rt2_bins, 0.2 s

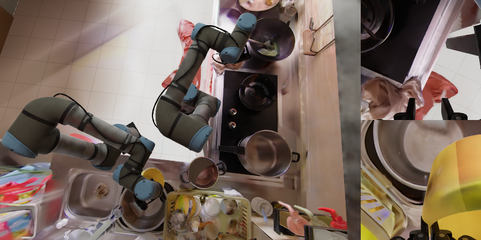R 382 -191 799, 16 -3 -99, -98 -11 -16, 6. L -8 505 914, 1 0 -100, -23 -97 0, 35. Camera 305 -10 1849, -18 11 -98, 53 85 0

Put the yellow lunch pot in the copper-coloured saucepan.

0 116 168 141 154 156 171 254 81 138 132 128 128 157 152
